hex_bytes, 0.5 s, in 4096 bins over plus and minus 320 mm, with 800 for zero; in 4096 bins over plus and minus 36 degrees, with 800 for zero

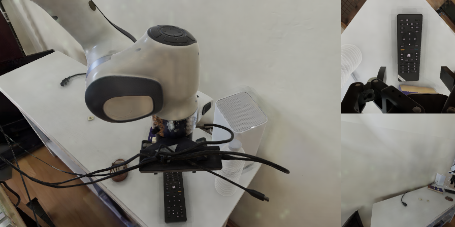R -13 477 290, -2 100 -1, -100 -2 -4, 83. Camera 595, -3 70 72, 100 5 0

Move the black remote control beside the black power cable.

82B7FE7FF8007FF7B0002
